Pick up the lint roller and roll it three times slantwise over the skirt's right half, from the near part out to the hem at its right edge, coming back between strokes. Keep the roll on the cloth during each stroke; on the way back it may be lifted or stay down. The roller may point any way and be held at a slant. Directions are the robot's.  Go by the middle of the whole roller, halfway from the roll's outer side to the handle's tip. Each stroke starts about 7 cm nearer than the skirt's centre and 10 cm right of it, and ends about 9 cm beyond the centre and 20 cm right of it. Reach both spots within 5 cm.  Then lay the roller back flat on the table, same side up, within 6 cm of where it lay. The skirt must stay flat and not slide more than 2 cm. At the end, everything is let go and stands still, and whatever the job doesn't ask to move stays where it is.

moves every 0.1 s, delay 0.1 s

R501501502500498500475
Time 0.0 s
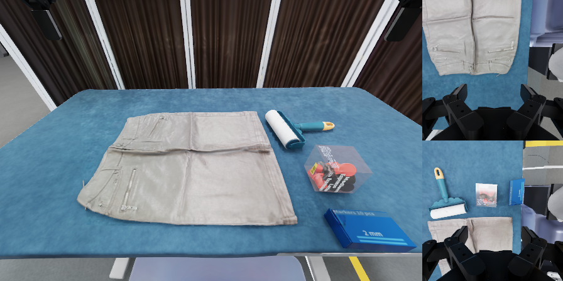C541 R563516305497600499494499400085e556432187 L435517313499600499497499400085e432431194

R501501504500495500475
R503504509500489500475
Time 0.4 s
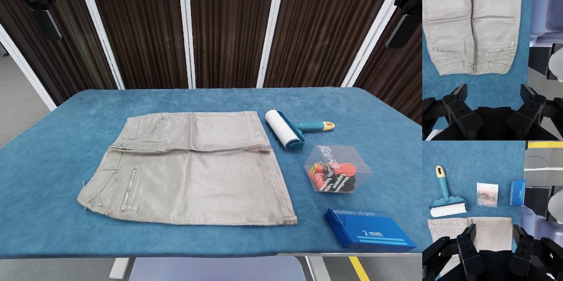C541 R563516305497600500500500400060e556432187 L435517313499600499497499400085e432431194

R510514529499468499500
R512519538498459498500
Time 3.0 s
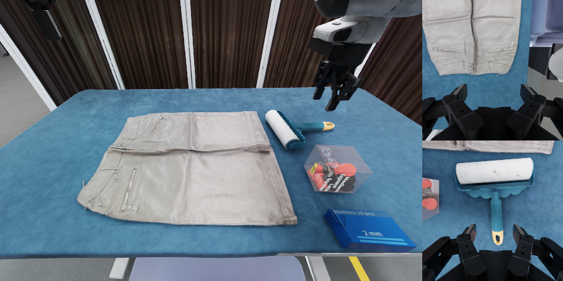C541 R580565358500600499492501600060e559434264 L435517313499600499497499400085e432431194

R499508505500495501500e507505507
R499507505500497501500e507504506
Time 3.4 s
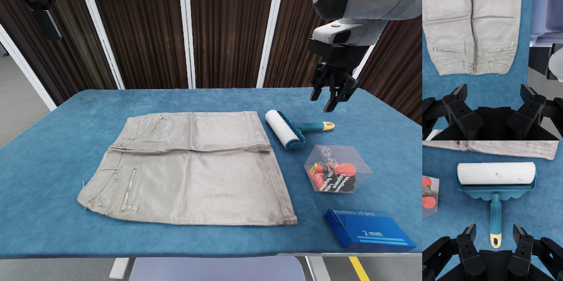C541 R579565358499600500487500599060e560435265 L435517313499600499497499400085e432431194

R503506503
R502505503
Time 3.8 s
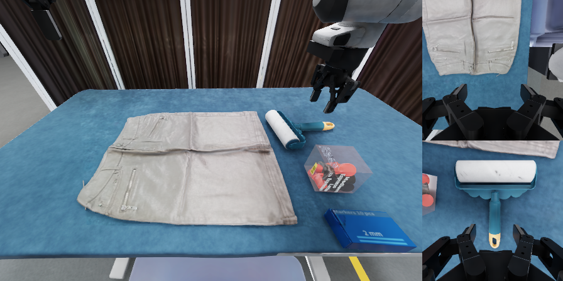C541 R580567359499600499486501599060e560436266 L435517313499600499497499400085e432431194

hold
hold
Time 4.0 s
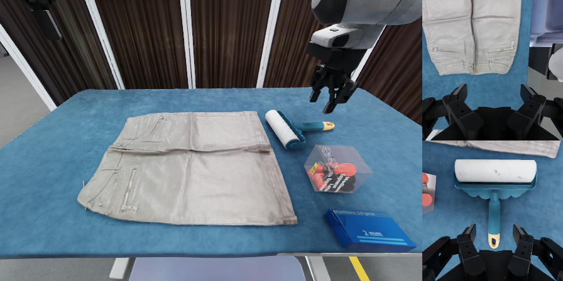C541 R580567359499600499485501599060e561436267 L435517313499600499497499400085e432431194

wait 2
R499499499
R499499499
R499499499
R499499499
hold
R500509499
R500519499
R500535499
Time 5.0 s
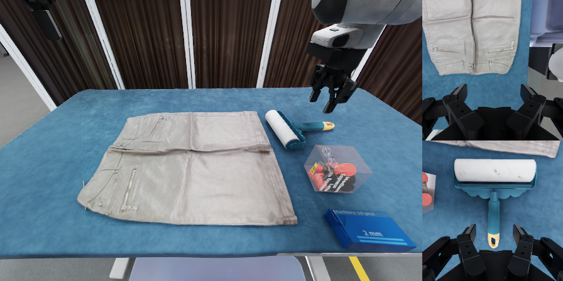C541 R580568360500600499485501599060e561436267 L435517313499600499497499400085e432431194

R499550499
R499553499e515522528
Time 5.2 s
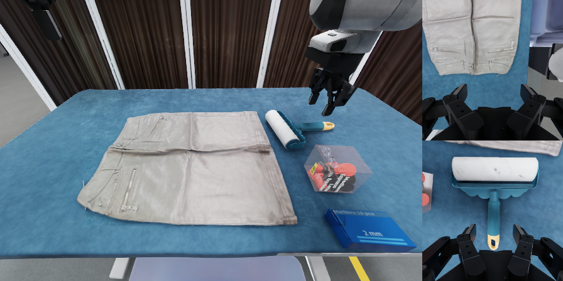C541 R580571360500600499485501599060e561438269 L435517313499600499497499400085e432431194

R499551500e518523527
R500538501
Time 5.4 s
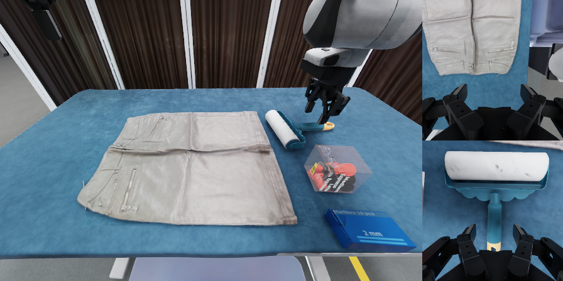C541 R579579359500600499484501599060e562441273 L435517313499600499497499400085e432431194

R502525502
R501513504
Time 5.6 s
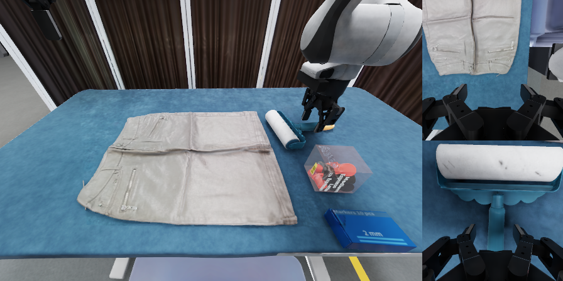C541 R579585358499600499484501599060e565443276 L435517313499600499497499400085e432431194

R500507505e511505504
R499504504e511504502
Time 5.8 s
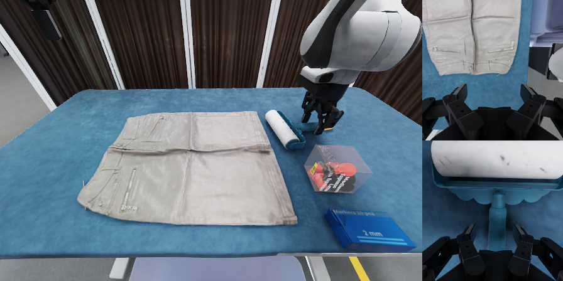C541 R580587358499600499484501599060e566444277 L435517313499600499497499400085e432431194

R500504504
R502504503
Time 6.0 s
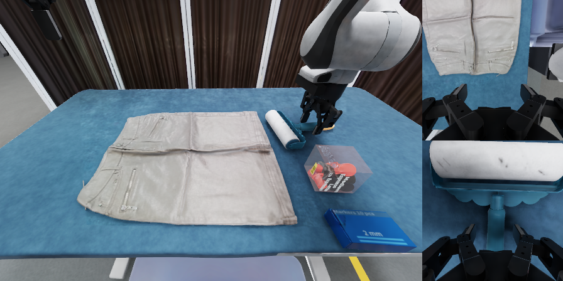C541 R579587359499600499483501599060e567444277 L435517313499600499497499400085e432431194

R502505502
R500505502
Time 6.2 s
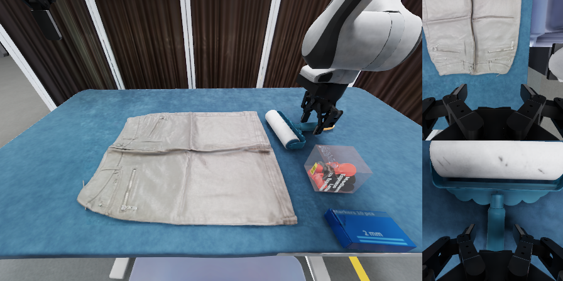C541 R580587359499600499484501599060e568444277 L435517313499600499497499400085e432431194

R500505503
R500504502
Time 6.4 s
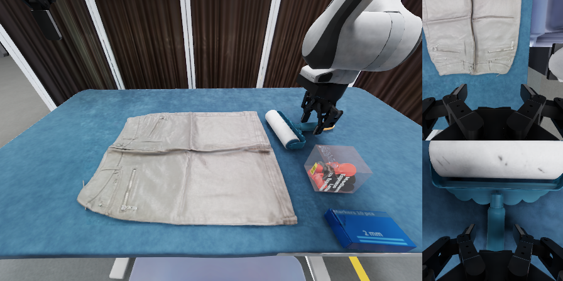C541 R580587359499600499484501599060e568444277 L435517313499600499497499400085e432431194

R500504502
R501502501
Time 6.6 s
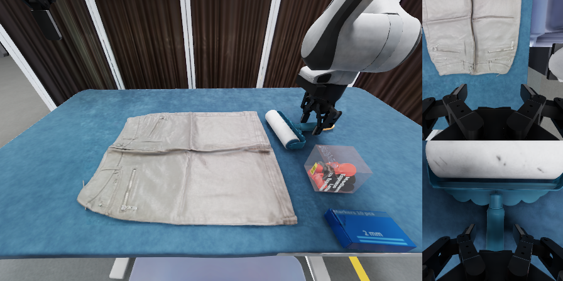C541 R579588359499600499485501599060e568445277 L435517313499600499497499400085e432431194

hold
hold
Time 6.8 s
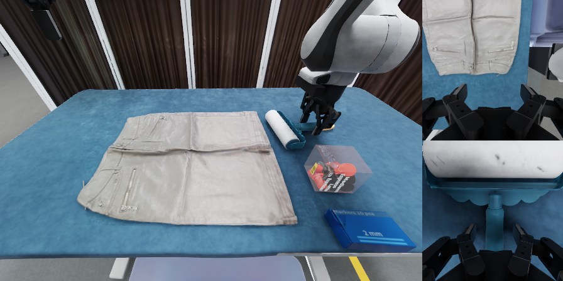C541 R579588359499600499485501599060e568445278 L435517313499600499497499400085e432431194

hold
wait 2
R500499499500500500460
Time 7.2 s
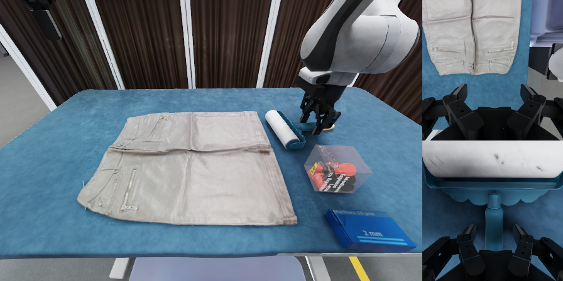C541 R580588359499600499486501599060e568445278 L435517313499600499497499400085e432431194

R500499499500500500460
R500499499500500500460
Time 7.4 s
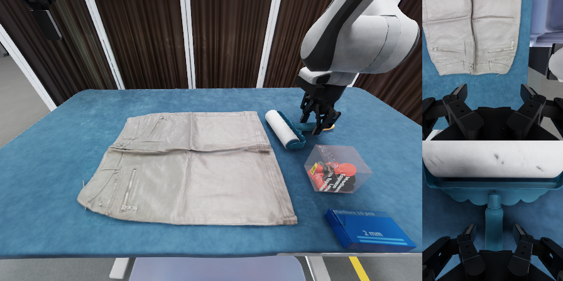C541 R580588359499600499486501599052e568445278 L435517313499600499497499400085e432431194

R500499499500500500460
R500499499500500500471
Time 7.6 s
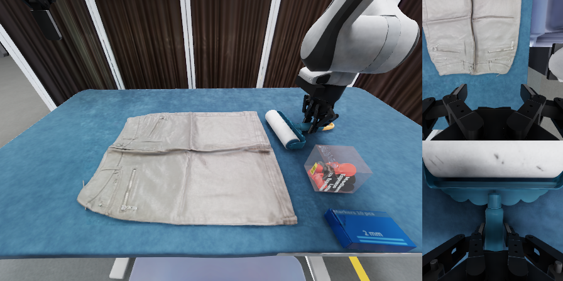C541 R580588359499600499486501599028e568445278 L435517313499600499497499400085e432431194

R500499499500500500473
R500499499500499500473
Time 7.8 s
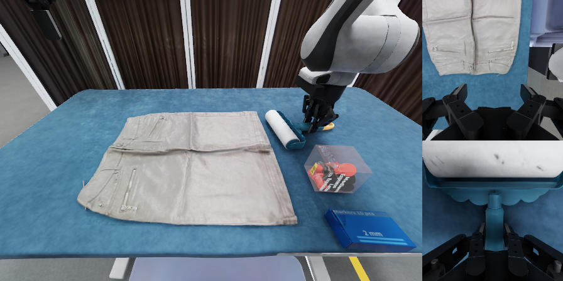C541 R580588360499600499486500599027e568445278 L435517313499600499497499400085e432431194

R500499499500499500473
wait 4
R500496499
R500493499
R500484499
R499475499
R496461496500502500490e501479474
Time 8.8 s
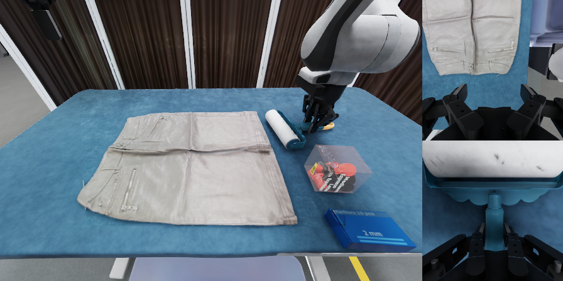C541 R580588360500600500485500599027e568445278 L435517313499600499497499400085e432431194

R492449493500505499490e498473466
R480443484500512497490
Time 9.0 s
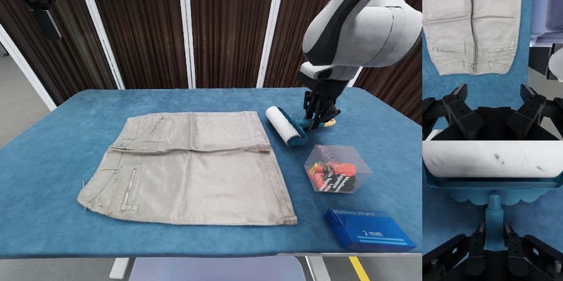C541 R579584360500600500485500599027e568443275 L435517313499600499497499400085e432431194

R469441475500518496490
R455448464499527493490
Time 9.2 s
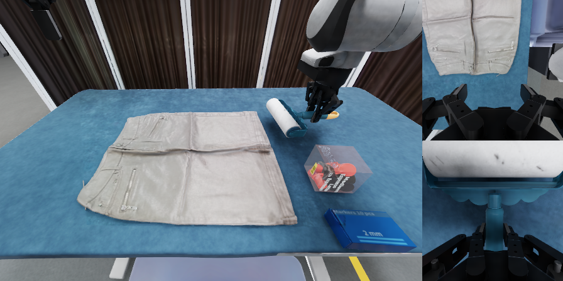C541 R578576360501600500491500600027e568439271 L435517313499600499497499400085e432431194

R446456457498534492490
R440466453497540490490
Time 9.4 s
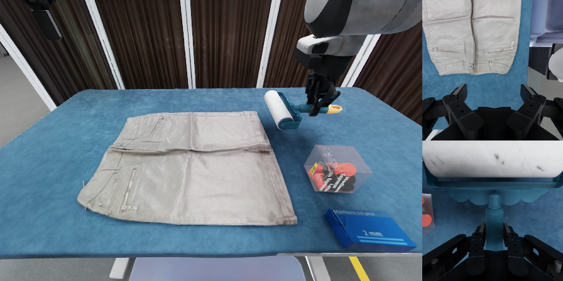C541 R571569357505600500505500600027e564435265 L435517313499600499497499400085e432431194

R440472453497544489490
R442478454496546489490
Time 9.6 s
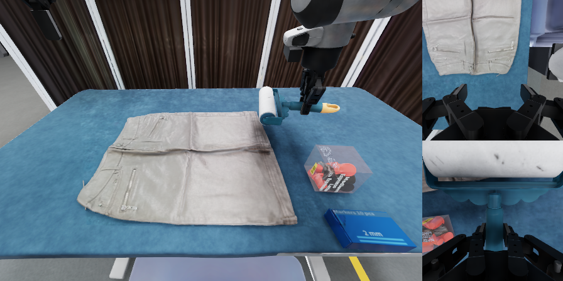C541 R561564351509599496526501597027e560432259 L435517313499600499497499400085e432431194

R444482455495547489490
R445486457493548490490
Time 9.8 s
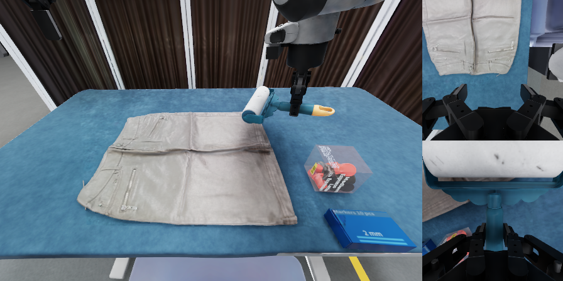C541 R552562344514599491549501587027e556430255 L435517313499600499497499400085e432431194

R444488458492548491490
R441491460491548493490
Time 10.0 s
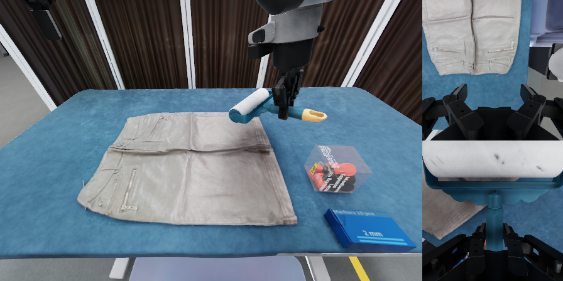C541 R544560338517597484569500573027e554429253 L435517313499600499497499400085e432431194

R437492461490549495490
R435494462489549497490
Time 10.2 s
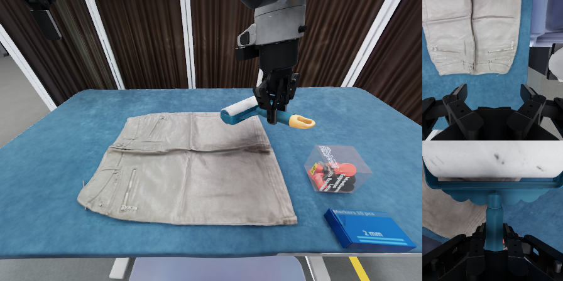C541 R536560332517596476584499554027e552429253 L435517313499600499497499400085e432431194

R434498463488549498490
R436503466487549500490
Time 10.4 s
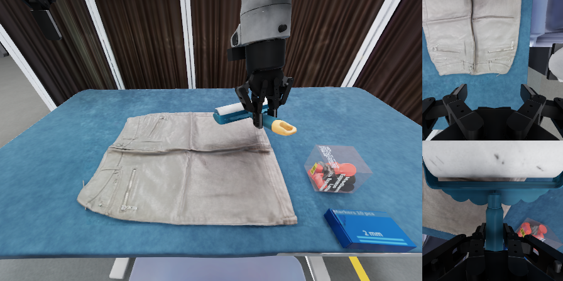C541 R527559326512594468595498531027e550429252 L435517313499600499497499400085e432431194

R439507469486549501490
R446511474486546503490
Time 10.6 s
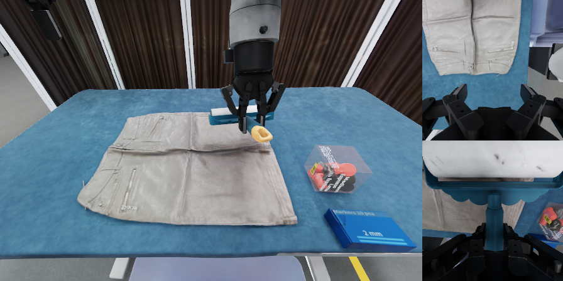C541 R518559320503592462600499506027e549429253 L435517313499600499497499400085e432431194

R452513477487544504490
R461515481489537504490
